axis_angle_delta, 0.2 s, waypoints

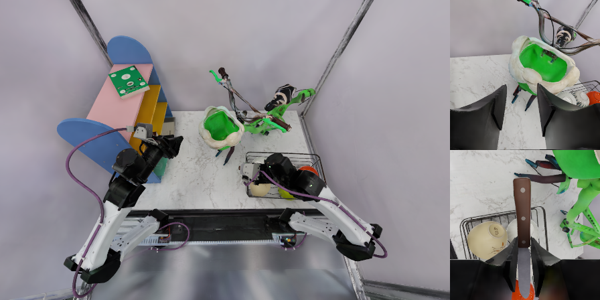R 181 -142 274, 52 55 -65, 83 -15 53, 17. L 252 180 419, 92 -40 1, -39 -88 29, 41. Camera -137 -7 960, 52 0 -85, -1 -100 0

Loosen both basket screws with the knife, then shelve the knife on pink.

right position: 0.7 2.6 5.7; rotation: 0.17 -0.79 0.59 11.7; gripper: 0.0
left position: -3.7 -2.1 -1.0; rotation: -0.35 -0.15 -0.92 11.8; gripper: 4.2
